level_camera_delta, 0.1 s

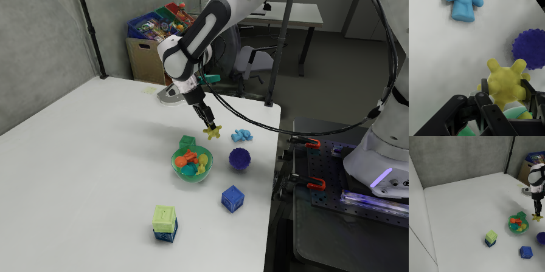R 26 531 681, 46 86 -22, 35 -40 -85, 42. Camera 663, 0 65 76, 100 0 0

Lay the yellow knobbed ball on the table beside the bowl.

R484556523506509494460
